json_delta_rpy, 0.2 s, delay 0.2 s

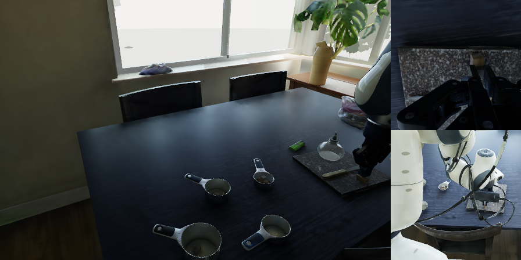R 465 -204 50, 0 0 -100, 14 99 0, 12. Camera 186 513 483, 79 -42 -45, -47 -88 0

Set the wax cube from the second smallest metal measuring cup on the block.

{"arm": {"position": {"x": 0.3, "y": -0.3, "z": -0.1}, "grip": 0.32}}
